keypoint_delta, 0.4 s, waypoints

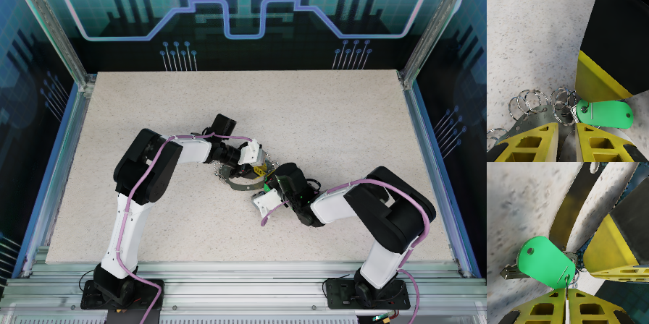R 85 922 487, -29 62 72, -57 -72 39, 3. L 51 928 512, 84 52 -13, -20 7 -98, 14. Camera 953, -1 86 50, 100 1 0

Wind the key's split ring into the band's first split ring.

R504497497495499499498506495 L506490504490509490489517500
